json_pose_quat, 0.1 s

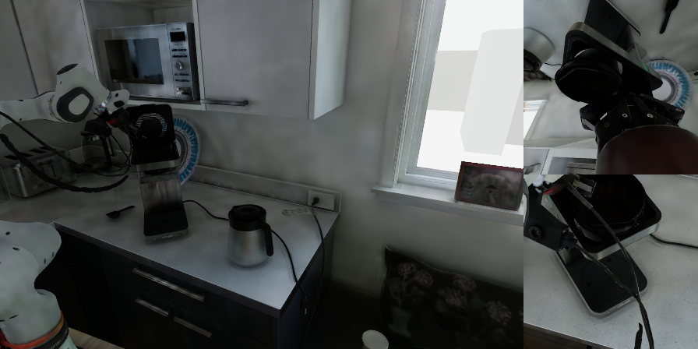R 588 136 382, 57 -18 -80, 32 95 1, 5. Camera -311 -723 696, 86 35 -37, 37 -93 -2
{"arm": {"position": [0.588, 0.136, 0.382], "rotation": [0.310, 0.154, 0.937, -0.047], "gripper": 0.005}}

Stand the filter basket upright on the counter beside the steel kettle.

{"arm": {"position": [0.586, 0.132, 0.387], "rotation": [0.326, 0.167, 0.930, -0.031], "gripper": 0.000}}
